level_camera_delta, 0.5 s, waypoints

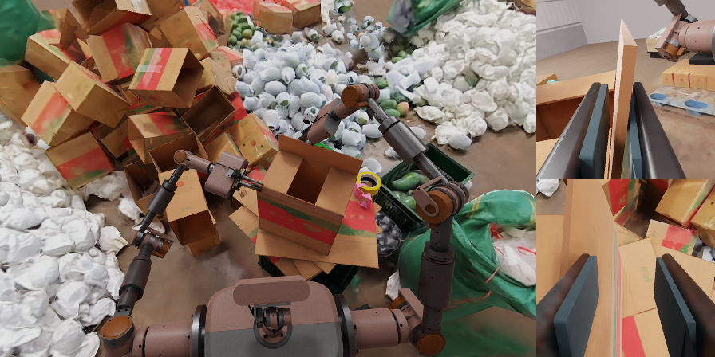R 116 795 720, -52 82 23, 40 0 92, 26. L -36 829 537, 91 0 -41, -40 21 -89, 8. Camera 1940, -1 83 57, 100 1 0

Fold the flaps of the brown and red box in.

R491506476500500500499 L511498526461500517499
